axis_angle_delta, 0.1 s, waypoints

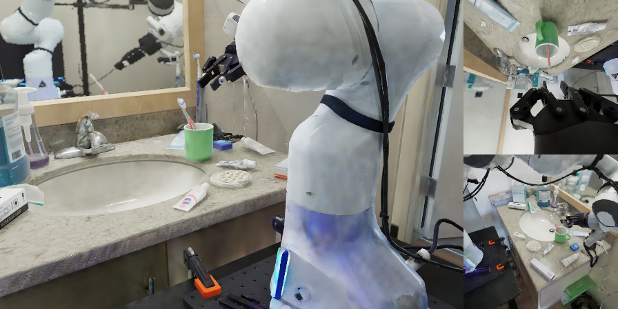R 531 -175 194, -10 84 -54, -99 -14 -4, 40. Camera -298 391 327, 75 -58 -30, -61 -79 0

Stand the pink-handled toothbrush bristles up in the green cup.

position: 0.4 -0.5 0.2; rotation: 0.08 0.87 0.50 3.0
